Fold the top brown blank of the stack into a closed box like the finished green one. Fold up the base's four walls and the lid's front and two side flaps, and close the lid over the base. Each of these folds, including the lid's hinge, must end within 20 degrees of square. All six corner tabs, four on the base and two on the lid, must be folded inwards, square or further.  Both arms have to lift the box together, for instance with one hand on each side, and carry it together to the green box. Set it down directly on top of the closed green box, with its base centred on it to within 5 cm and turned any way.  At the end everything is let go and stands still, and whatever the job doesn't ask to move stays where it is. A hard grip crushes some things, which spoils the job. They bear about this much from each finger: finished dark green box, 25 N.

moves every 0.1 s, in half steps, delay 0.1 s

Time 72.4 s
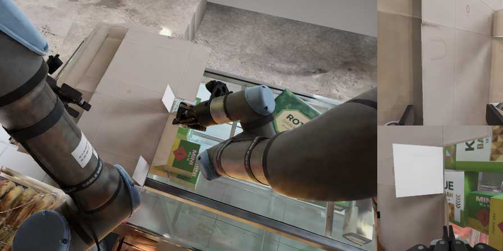C559 R488697368428566520564575482002 L421690373568571482568430481087

L534496492
L534482492
L544450489
L554422487
L546430488
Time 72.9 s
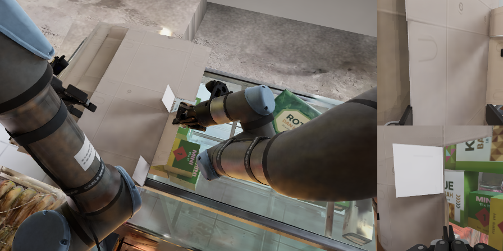C559 R488697368428566520564575482002 L426689371568571482568429481087

L534448492
L522468496
L513484498
L507492501
L504496500
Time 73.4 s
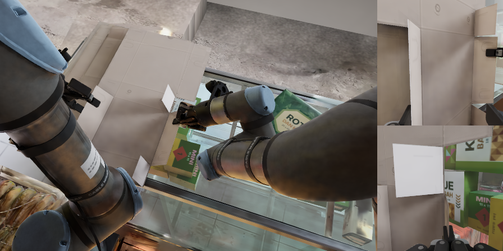C559 R488697368428566520564575482002 L430682370568571482568429481087

hold
hold
hold
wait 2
L512492496
L524482495
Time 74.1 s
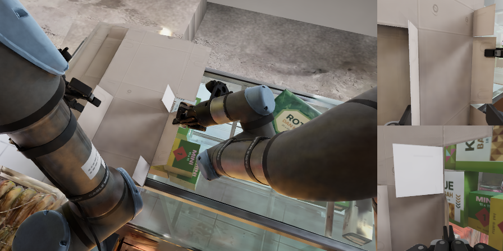C559 R488697368428566520564575482002 L431681370568571482568429481087

L536478491
L541476488
L543480487
L543486487
L545492487
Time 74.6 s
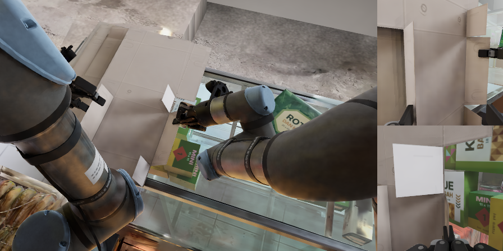C559 R488697368428566520564575482002 L436678369568571482568430481087

L545496487
L533498490
L521500494
L500500500
L482502504
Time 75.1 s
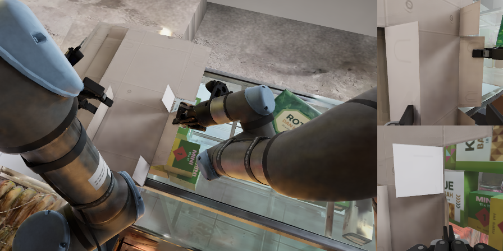C559 R488697368428566520564575482002 L441677367568571482568429481087

L469502509
L459502512
L454504512
L453504513
L450504512
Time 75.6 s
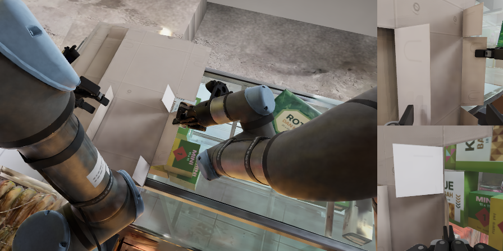C559 R488697368428566520564575482002 L437678368568571482568430481087

L458504510
L469504518
L479506529
L485508537
L490510543
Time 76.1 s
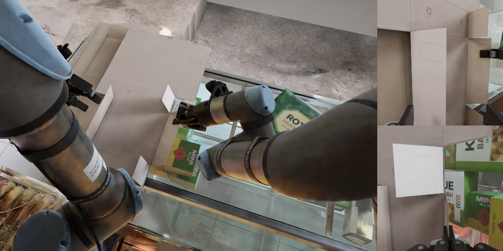C559 R488697368428566520564575482002 L432678371568571482568430481087

L492510547
L493510548
L494510550
L495510547
L495510547
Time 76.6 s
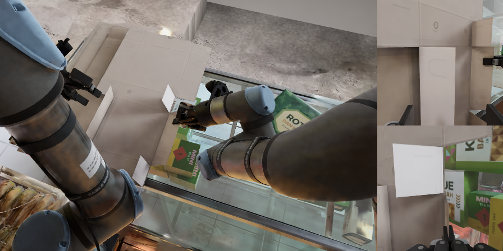C559 R488697368428566520564575482002 L431679378568571482568429481087

L495510547
L495510547
L496510549
L496512549
L494512550
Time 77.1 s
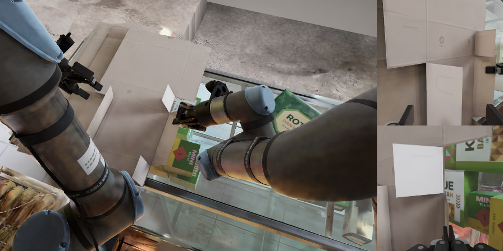C559 R488697368428566520564575482002 L430681385568571482568429481087

L494512550
L495510547
L495510547
L495510547
L495510547
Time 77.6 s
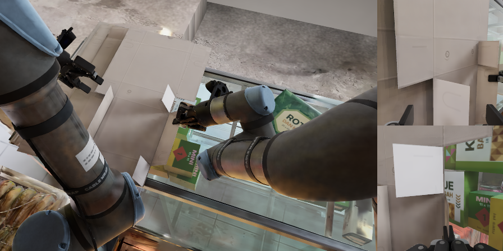C559 R488697368428566520564575482002 L429682392568571482568429481087

L495512547
L496512549
L494512550
L494512550
L495510547
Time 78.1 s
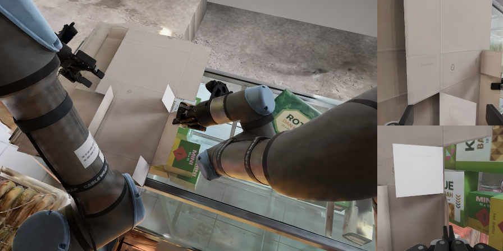C559 R488697368428566520564575482002 L429683399568571482568430481087

L497516535
L500524522
L502530513
L503536505
L504538503
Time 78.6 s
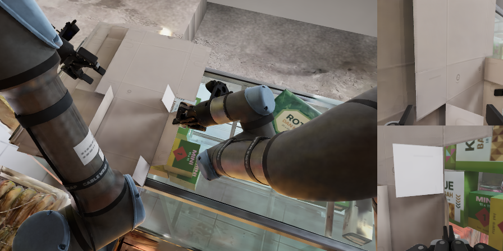C559 R488697368428566520564575482002 L428686404568571482568430481087

L504540498
L512532496
L520524495
L525518492
L531512491
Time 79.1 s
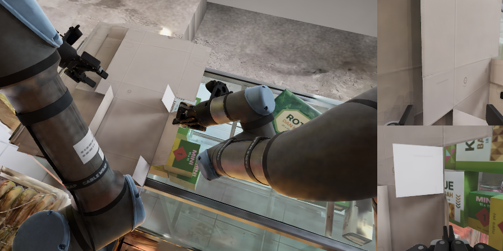C559 R488697368428566520564575482002 L430690404568571482568430481087

L533498490
L533482490
L543450487
L553422485
L564416481
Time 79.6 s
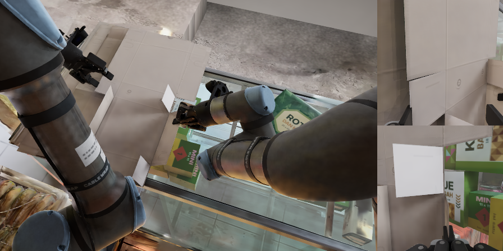C559 R488697368428566520564575482002 L435689402568571482568429481087

L572420479
L570442478
L564462481
L558478482
L553486485
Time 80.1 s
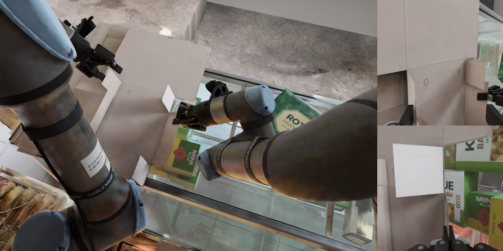C559 R488697368428566520564575482002 L445679400568571482568429481087

L539492489
L538500490
L537508488
L539514489
L541518488
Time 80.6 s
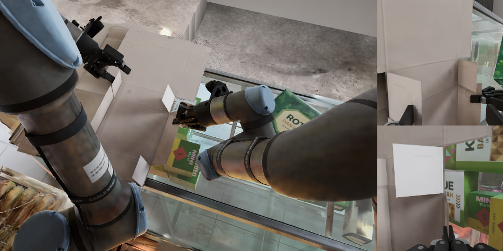C559 R488697368428566520564575482002 L451678398568571482568429481087

L533516490
L512510496
L492504502
L474498506
L462496510
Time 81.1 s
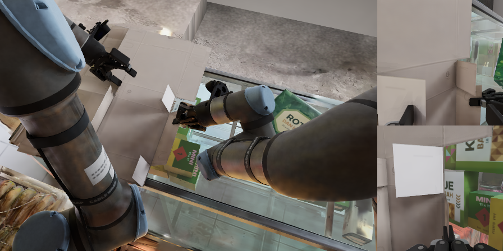C559 R488697368428566520564575482002 L455680397568571482568429481087

L454496512
L456496511
L454496512
L454496512
L453496513
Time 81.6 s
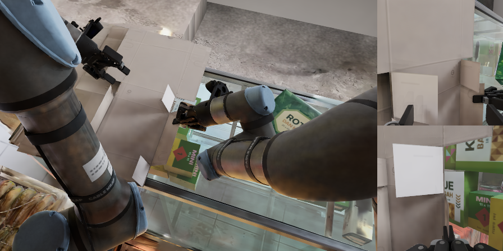C559 R488697368428566520564575482002 L449679398568571482568430481087

L451496513
L451496513
L454498512
L468500521
L479502530
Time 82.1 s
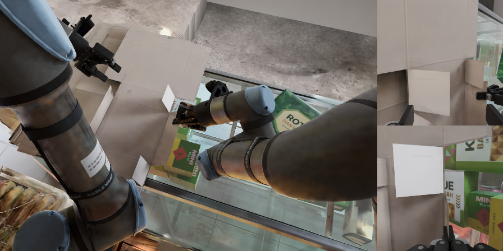C559 R488697368428566520564575482002 L442678400568571482568430481087

L490504538
L496506545
L501506547
L504506547
L505506549
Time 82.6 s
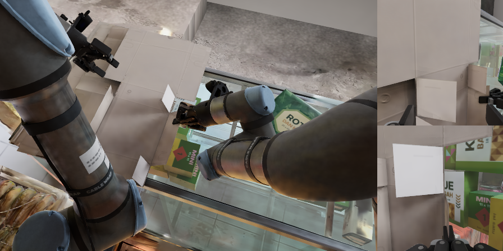C559 R488697368428566520564575482002 L441678406568571482568430481087

L503506546
L503506546
L503506546
L504508547
L505508549
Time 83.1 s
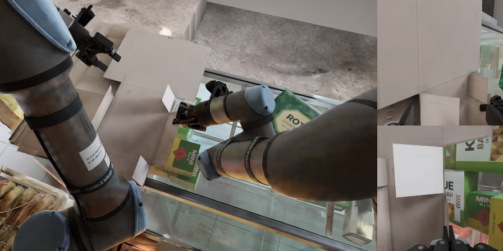C559 R488697368428566520564575482002 L441679413568571482568430481087

L505508549
L505508549
L505506549
L504506545
L503506546
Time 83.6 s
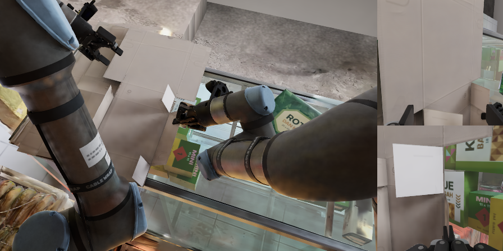C559 R488697368428566520564575482002 L442680420568571482568430481087

L503506546
L504508547
L505508549
L505508549
L505508549
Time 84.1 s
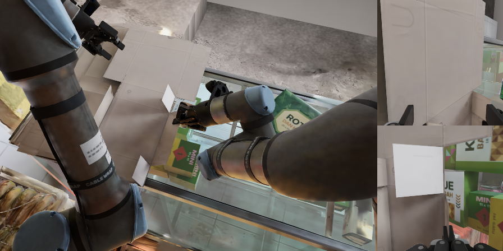C559 R488697368428566520564575482002 L442680427568571482568430481087

L505508549
L504506545
L503506546
L503506546
L504508547
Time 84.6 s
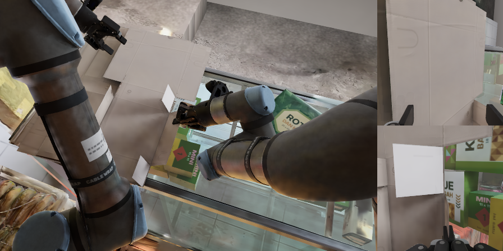C559 R488697368428566520564575482002 L443681434568571482568430481087

L505508549
L505508549
L505508549
L505508549
L504508545
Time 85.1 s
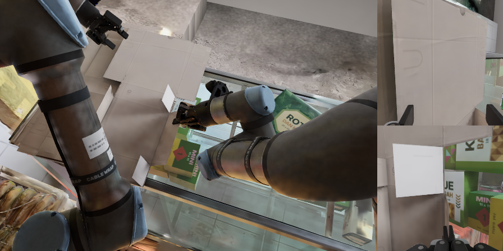C559 R488697368428566520564575482002 L444682441568571482568430481087

L504508545
L503508546
L504508547
L504508547
L505508549
